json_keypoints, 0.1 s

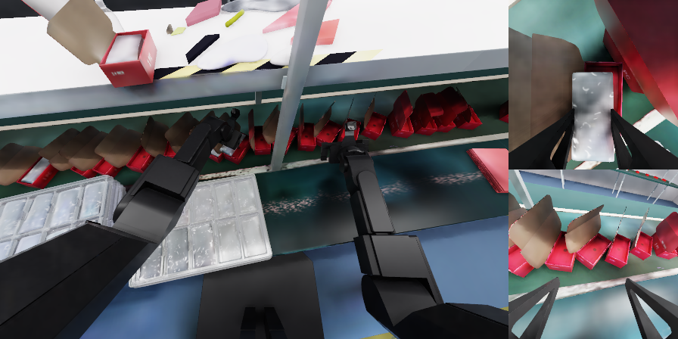R 612 -287 136, 85 -13 -51, -5 -98 18, 99. L 676 117 72, 38 -19 -91, -46 -89 0, 49. Base. Camera 218 25 639, 50 0 -87, 0 -100 0
{"right": {"points": [510.2, -271.3, 197.8, 614.6, -228.4, 125.5, 609.2, -345.7, 146.6]}, "left": {"points": [630.8, 140.2, 181.1, 659.9, 86.1, 72.3, 692.2, 147.6, 72.5]}, "base": [0.0, 0.0, 0.000]}

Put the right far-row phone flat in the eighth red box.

{"left": {"points": [634.2, 135.8, 175.8, 665.6, 87.0, 67.0, 692.3, 138.0, 67.0]}, "base": [0.0, 0.0, 0.001]}
